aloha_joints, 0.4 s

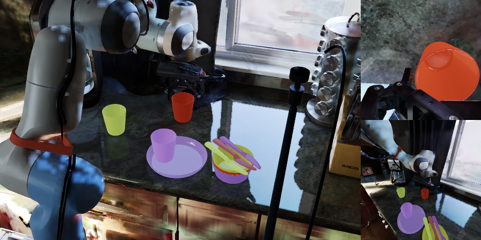R joints -7 23 -2 -105 1 130 -13, 635 -96 74, 0 -1 -100, -6 100 -1, 88. Camera -547 -463 889, 77 25 -59, 30 -95 0
[-0.122, 0.409, -0.030, -1.840, 0.012, 2.270, -0.228, 1.00]

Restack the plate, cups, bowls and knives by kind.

[-0.122, 0.407, -0.030, -1.840, 0.012, 2.270, -0.231, 0.95]
